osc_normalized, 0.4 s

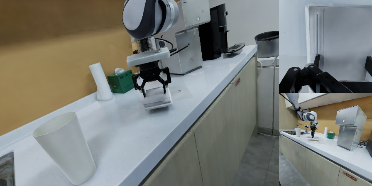R 596 82 45, 1 3 -100, 75 66 3, 73. Camera 205 457 254, 75 -58 -32, -66 -70 -27

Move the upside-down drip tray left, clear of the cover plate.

[0.019, 0.348, 0.000, 0.007, 0.001, 0.005, 0.21]
